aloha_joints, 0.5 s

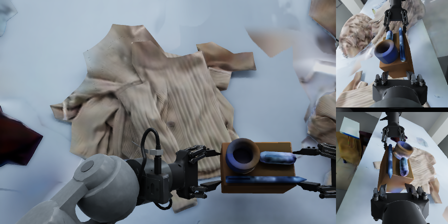R joints 10 21 -71 136 33 -22 -13, 311 22 192, 24 74 -63, 92 3 39, 59. L joints 130 -11 -77 -132 -19 6 39, 307 178 189, 30 -65 -70, -93 -2 -38, 59. Camera 150 208 855, 40 12 -91, 5 -99 -11
[2.274, -0.185, -1.348, -2.299, -0.325, 0.097, 0.676, 0.66, 0.173, 0.358, -1.234, 2.368, 0.570, -0.381, -0.231, 0.66]

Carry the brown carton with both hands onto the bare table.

[2.388, -0.118, -1.155, -2.342, -0.181, 0.075, 0.422, 0.65, 0.020, 0.265, -1.378, 2.389, 0.370, -0.252, -0.115, 0.65]
